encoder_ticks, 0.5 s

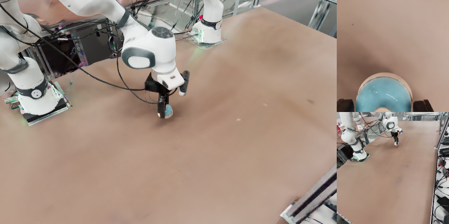R joints 26 23 20 -124 -11 145 10, 390 413 66, -1 3 -100, 70 -71 -2, 59. Camera 964 18 796, -55 40 -73, 59 81 0
2342,2308,2275,640,1922,3700,2160,59

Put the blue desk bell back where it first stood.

2366,2373,2255,678,1875,3710,2191,19
